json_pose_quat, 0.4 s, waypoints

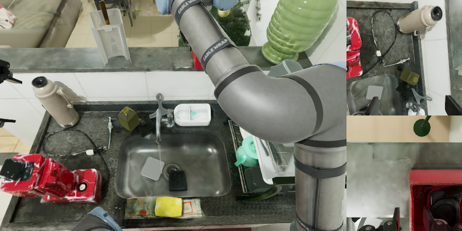R 768 -145 373, 1 0 -100, 1 -100 0, 34. L 367 323 536, 46 -1 -89, 88 -11 45, 87. Camera 83 -30 901, 55 -2 -84, -3 -100 1
{"right": {"position": [0.768, -0.145, 0.373], "rotation": [0.001, -1.000, -0.007, -0.003], "gripper": 0.034}, "left": {"position": [0.367, 0.323, 0.536], "rotation": [0.159, 0.724, 0.649, 0.172], "gripper": 0.087}}

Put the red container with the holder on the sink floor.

{"right": {"rotation": [-0.001, -1.000, -0.004, -0.001], "gripper": 0.000}}
